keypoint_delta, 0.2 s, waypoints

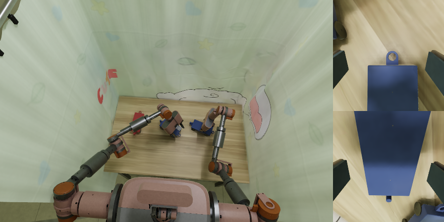R 275 1316 514, -14 99 6, -41 -1 -91, 78. L 95 1306 462, 42 89 -21, -62 11 -77, 78. Camera 1399, 1 90 43, 100 -1 0

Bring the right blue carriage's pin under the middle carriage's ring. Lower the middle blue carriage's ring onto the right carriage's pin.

R496502501500500498501500498 L497503500500500499501500498
